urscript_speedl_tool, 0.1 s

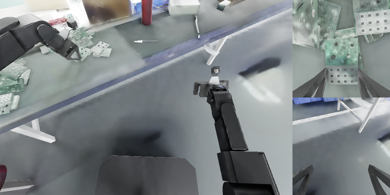R 308 520 381, 12 55 83, 99 -15 -5, 99. L -311 411 446, 16 94 30, 84 4 -55, 54. Base. Camera 437, 2 87 50, 100 -2 0

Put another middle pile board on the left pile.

speedl(in_tool([0.000, 0.000, 0.000, 0.00, 0.00, 0.00]), a=5) # right
rq_move(3) # right
speedl(in_tool([-0.073, 0.014, -0.069, -0.08, -0.17, -0.05]), a=5) # left
rq_move(141) # left
set_base([0.000, 0.000, 0.00])
